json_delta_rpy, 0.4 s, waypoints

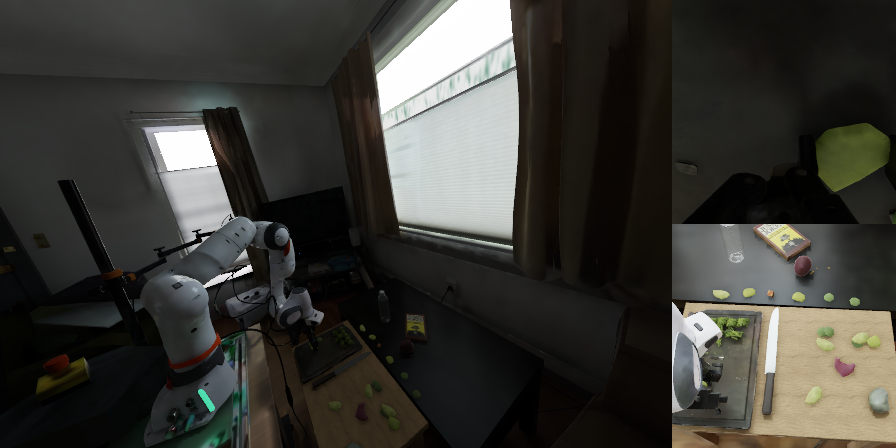R 356 235 66, 1 2 -100, -4 100 2, 36. Camera 255 -620 885, 37 90 -22, 89 -41 -18

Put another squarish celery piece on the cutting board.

{"arm": {"position": {"x": -2.6, "y": -1.0, "z": 3.1}, "rotation": {"roll": -0.4, "pitch": 1.1, "yaw": -1.2}, "grip": 0.00}}
